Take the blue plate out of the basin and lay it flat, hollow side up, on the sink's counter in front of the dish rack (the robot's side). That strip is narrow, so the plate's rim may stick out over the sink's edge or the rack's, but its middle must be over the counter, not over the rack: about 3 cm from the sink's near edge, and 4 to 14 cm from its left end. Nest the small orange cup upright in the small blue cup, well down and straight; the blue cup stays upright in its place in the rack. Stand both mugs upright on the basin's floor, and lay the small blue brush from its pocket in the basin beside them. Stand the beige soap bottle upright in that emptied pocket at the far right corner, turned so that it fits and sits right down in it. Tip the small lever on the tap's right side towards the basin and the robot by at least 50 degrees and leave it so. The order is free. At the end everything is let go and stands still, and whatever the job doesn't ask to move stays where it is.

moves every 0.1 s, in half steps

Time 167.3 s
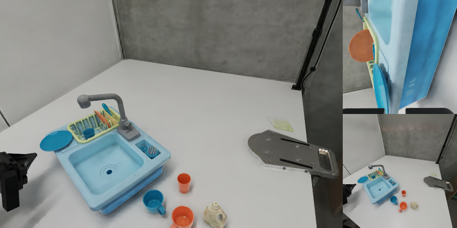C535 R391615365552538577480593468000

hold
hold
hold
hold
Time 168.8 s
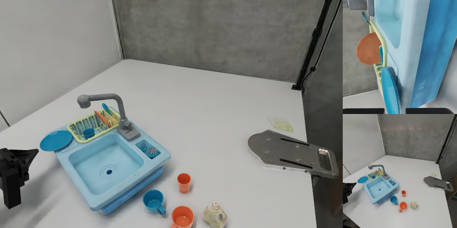C535 R393611366553536577479593471000

R497508511493496499500
R497508511493496499500
R498508508493496499500
R499510503495496498500
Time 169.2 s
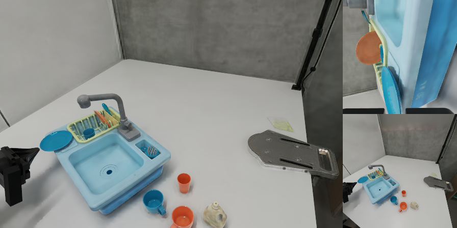C535 R393612368552537577479593470000

R499508498
R497506499
hold
hold
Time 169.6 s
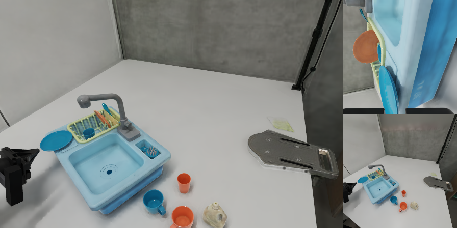C535 R393612368552537577480593468000

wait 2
R502500503
R506502506
R508502510
R509504511
R508506510
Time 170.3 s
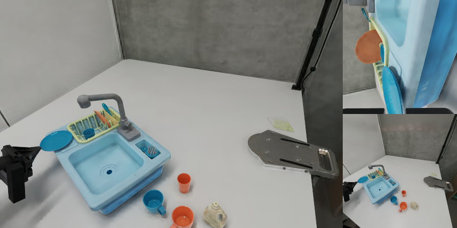C535 R393611369552536577480593470000

R507510508
R505514502
R504516500
R504518495
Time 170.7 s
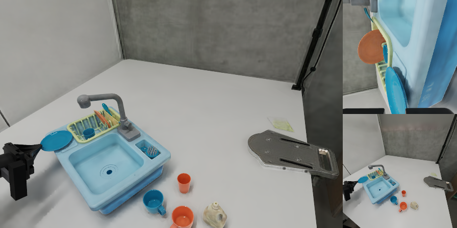C535 R394610371552536578480593470000

R503518496
R503518496
R503518496
R503518496
R503518496
R502518495
R502514495
R501508497
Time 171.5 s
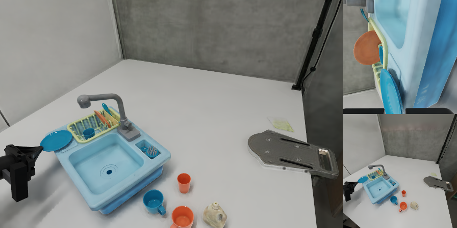C535 R394612370552537577480593469000

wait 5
R500496500
R500492500
R503490501
R503486501
R502482503
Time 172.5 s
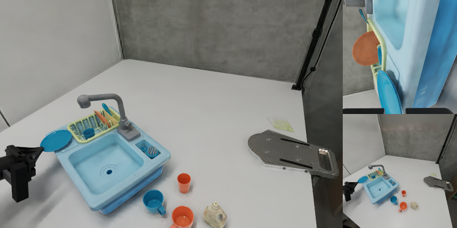C535 R395613370552538577480593468000

R502476503
R500470504
R498462505
R497452506
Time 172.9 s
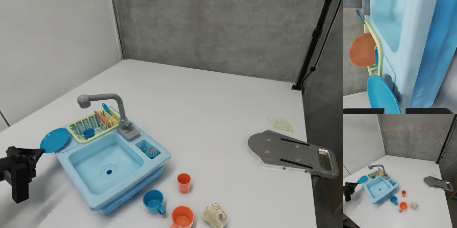C535 R395614369552539576480592466000

R494442506
R494434506507500501500
R492434502507500501500
R491446500505500502500
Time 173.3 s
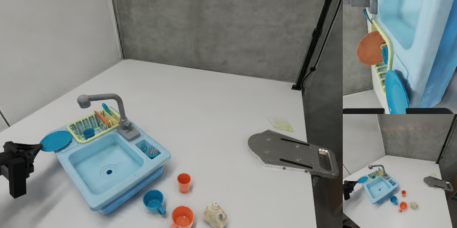C535 R395609370552539576480592466000

R493460499
R496470497
R496472497
R495468498505500502500
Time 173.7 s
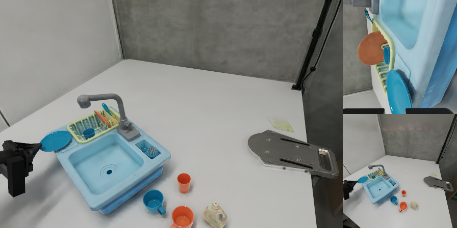C535 R395609370552540576480592465000

R493466499507500501500
R496468500507500501500
R499480498
R500494496
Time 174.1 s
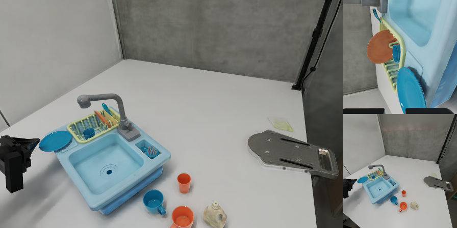C535 R395605371552538577480593468000

R499502494
hold
hold
R501496502
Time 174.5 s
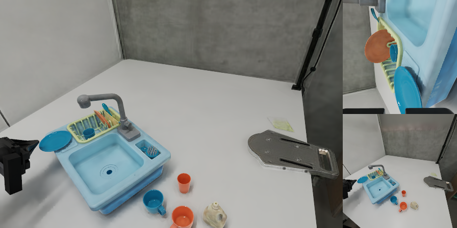C535 R394605370552538577480592467000

R504496503
R504496503
R504496503
R504496503
R504496503
R504496503
R501496502
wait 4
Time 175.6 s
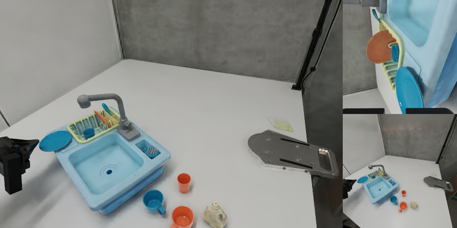C535 R394605370552538577480593468000

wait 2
R500502500494496497500
R502502499489494492500
R499504498479486487500
R494506497470480480500
R491512496461474476500
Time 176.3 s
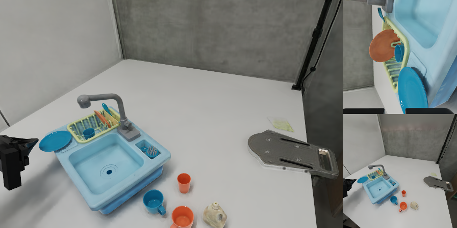C535 R394603370552538577488592463000

R488518495456472474500
R486522496452468472500
R485522497452468472500
R485522494450466473500
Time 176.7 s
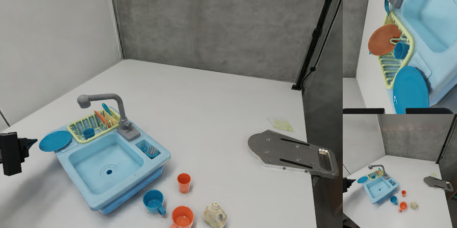C535 R393604370549544575504585447000

R486524492450468473500
R486524487449468474500
R485524485448466472500
R484522484448466472500
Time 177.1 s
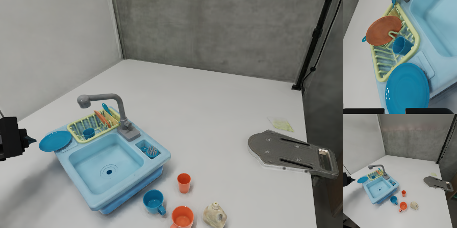C535 R392605370546552572523572434000

R486520483449466474500
R485518481449466474500
R484518479449466474500
R484516479450466473500
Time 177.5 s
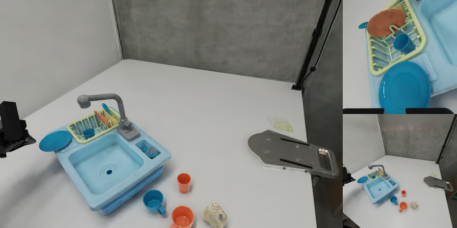C535 R392605369545559567540554426000

R485520476449468474500
R485524474448468472500
R482530471446466473500
R483540469443466472500
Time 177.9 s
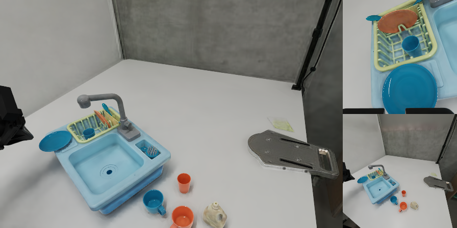C535 R390602370545562564555537425000

R487550464440468469500
R490558462441470471500
R495560457443474472500
R504564461452480479500
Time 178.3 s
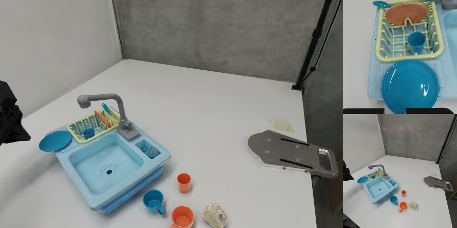C535 R388603370545568558567517428000

R509566467461486483500
R511564475470492487500
R511560478475494491500
R510552485480496493500
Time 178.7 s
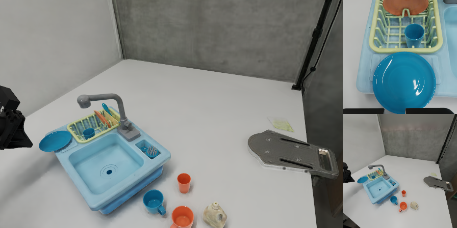C535 R389609368546571554571508430000

R509546491484496495500
R508544493486496496500
R507542496486498496500
R508540498489498497500
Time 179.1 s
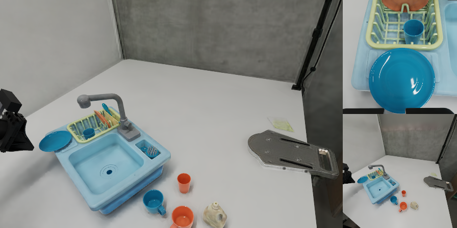C535 R389611367546572552571505430000

R506536499490498499500
R506532499490498499500
R506530499492500498500
R506530499492500498500
R506528499492500498500
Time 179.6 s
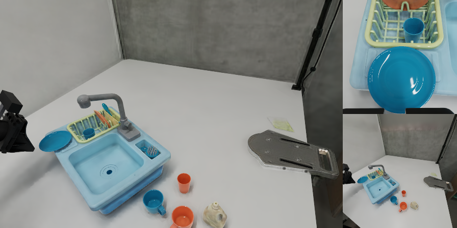C535 R389612367546572552572504430000

R506528499492500498500
R506524499493500499500
R507514496
R503504496
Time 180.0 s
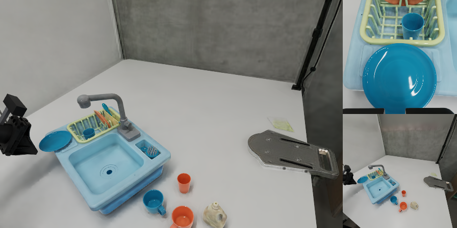C535 R390615367547573550571502430000

R499500498
R496500497
R497502495
R497502495
R497502495
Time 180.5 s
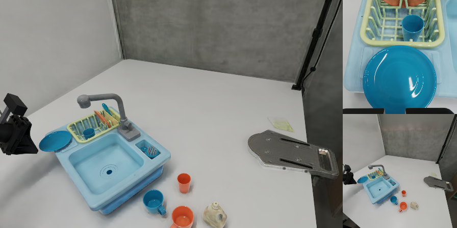C535 R390615368547573550571502430000

R497502495
R497502495
R496502497
R496500497
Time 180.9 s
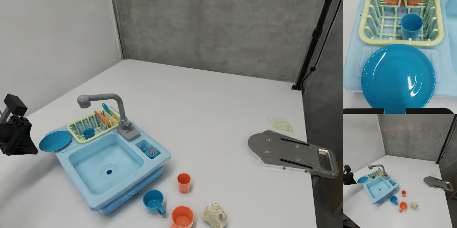C535 R391615367547573549571502430000

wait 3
R502500503
R507500508
R509500511
R513500516
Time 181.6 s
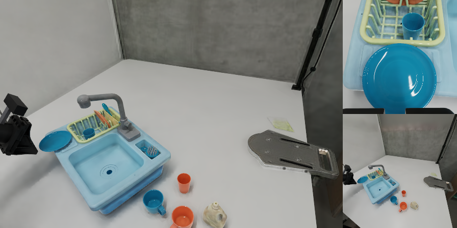C535 R390615367546573550572502430000

R518500520
R521504518
R517506511
R512508505
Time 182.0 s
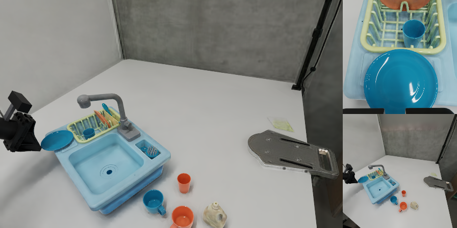C535 R392614370546573550572502430000

R506506503
R505506504
R505506504
R505506504
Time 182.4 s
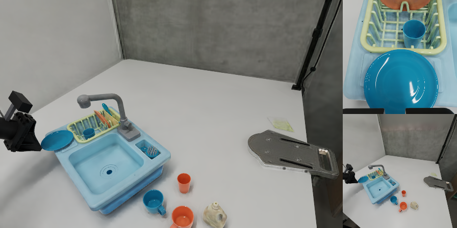C535 R392615370546573550572502430000

R505506502
R505504502
R504502500
hold
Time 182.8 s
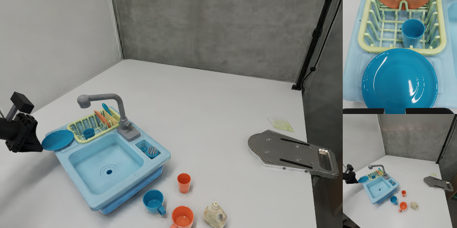C535 R393615370546573549572502430000

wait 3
R490494494
R480488488
R477474483
R478458480
R487434477502500499540
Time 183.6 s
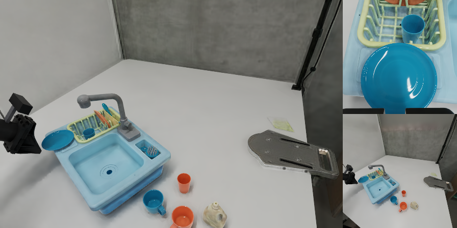C535 R392616368546575547572499431003

R499408478504502500540
R530406472509504500540
R553418464510504501522
R564448455506502499507
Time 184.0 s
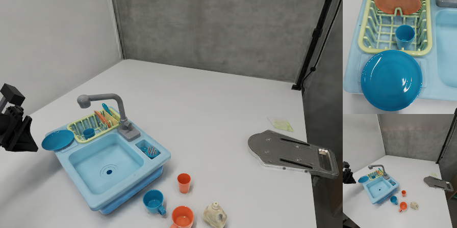C535 R395606364547574548572500430045

R577470453503502501506
R573476459
R570470466510496501500
R543460487514494501500
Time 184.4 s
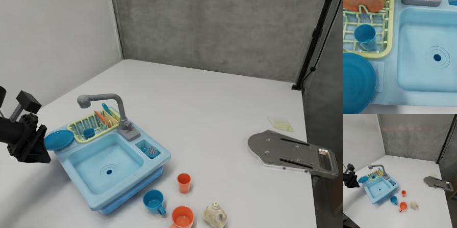C535 R409608354548577542570495428046

R544456494518494499500
R548458492518494499500
R564462476516494500500
R552464483513496499500
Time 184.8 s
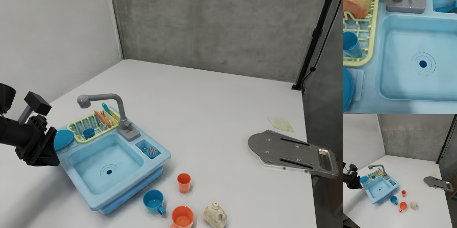C535 R418606349547577543570497429046

R556464490513496499500
R554464495515494498500
R567464488515494498500
R551466490512494498500
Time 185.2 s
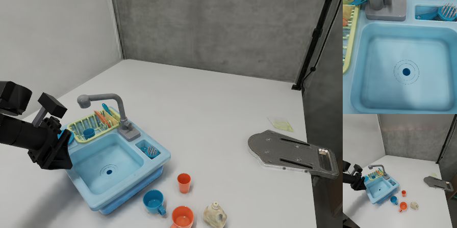C535 R428605346547577543570497428046

R558464498512494498500
R560464505514494497500
R573464508514492497500
R556464510514494497500
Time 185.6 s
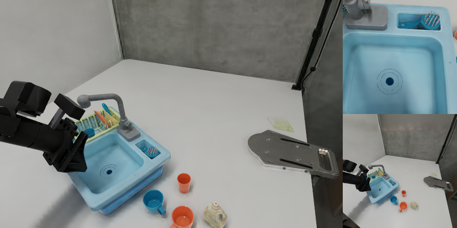C535 R439605343546578543570498428046

R562464521513494495500
R563462536513494495500
R578462546515494494500
R561474535511496496500
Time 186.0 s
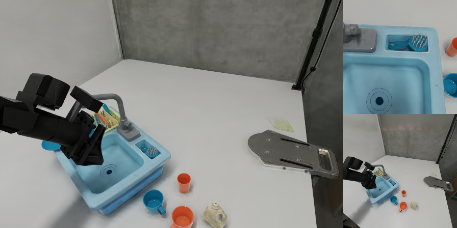C535 R450601346547575546570500429046

R562490525505496497500
R559494529503494498500
R573492537503494498500
R553490525
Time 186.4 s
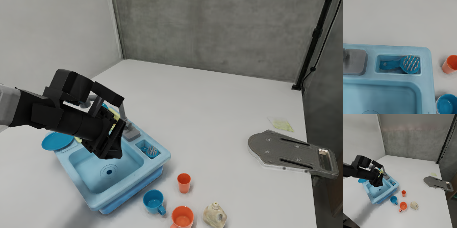C535 R462600351548573548570501429046

R555498520
R546508520
R542514522497496502500
R537518518
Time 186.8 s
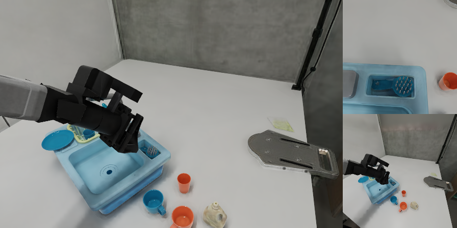C535 R471601355548573549571501429046

R529520511
R522518515
R512514509
R508514507
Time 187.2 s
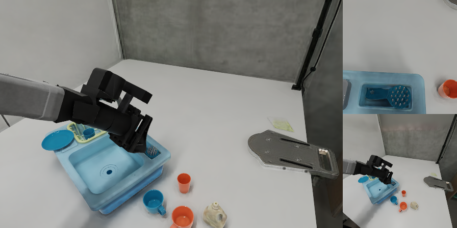C535 R475604357548573548571500430046

R506512506
R509514509
R509514509
R508514507
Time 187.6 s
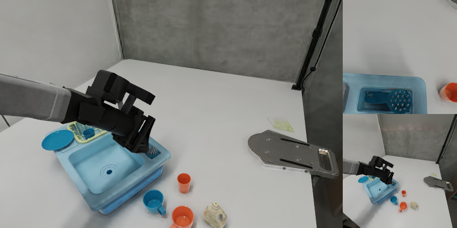C535 R476606359547574548571500430046

R508514507
R507510505
R505506504
hold
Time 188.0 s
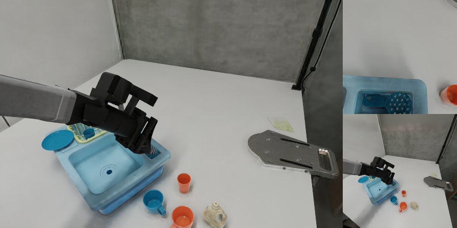C535 R477607360547574548571500430046

hold
hold
R506506503
R512510509
R516516512
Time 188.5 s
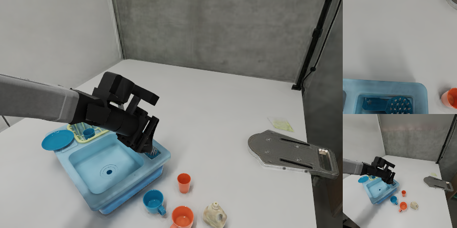C535 R479608361547573549571500430046

R517520511
R517522509
R514520508
R507514505
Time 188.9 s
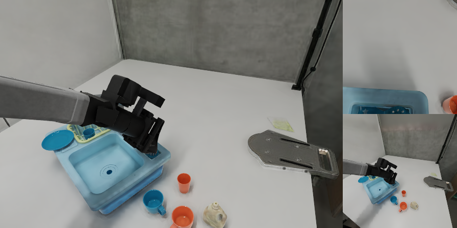C535 R482611363547574548571500430046

R505512504
R505512504
R506512506
R505514504
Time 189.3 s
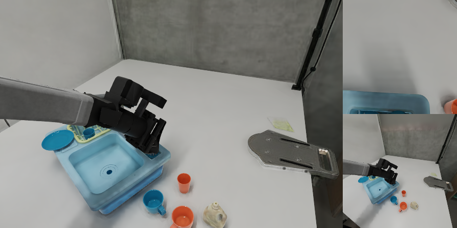C535 R483612364547574548571500430046

R505516504
R505512504
R504510503
R503506501
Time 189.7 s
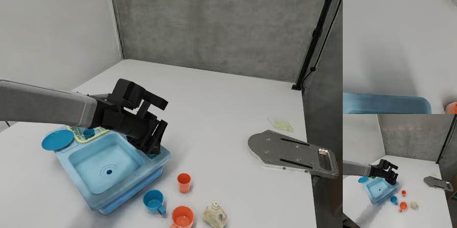C535 R483614365547574548571500430046

hold
hold
hold
hold
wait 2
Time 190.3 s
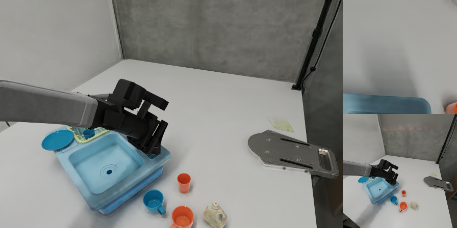C535 R483614365547574548571500430046

hold
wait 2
R500500500498500501495
R500500500498500501495
R500500500498500501495
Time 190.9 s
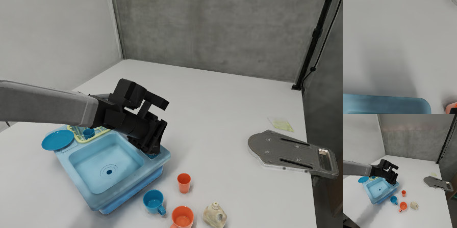C535 R484614365547574548571500430039

R497500499500500500492
R499500498500500500495
R499500498500500500492
R499500498500500500492
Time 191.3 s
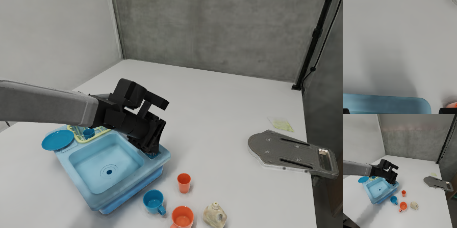C535 R483614365547574548572500430029

R499500498500500500492
R499500498500500500492
R499500498500500500492
R499500498500500500495
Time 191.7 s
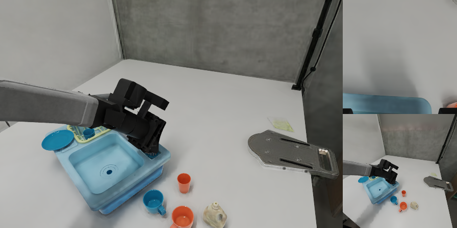C535 R483614365546574548572500430027

R499500498500500500495
R499500498500500500506
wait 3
R502490499
R504478503
R505462502
R506446503
R503420501
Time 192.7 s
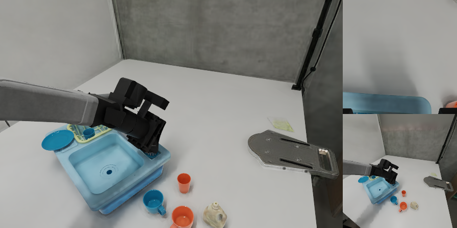C535 R483614365546576547572500430027

R501394502
R486380492506500499500
R472364486511500499500
R454364480516500500500
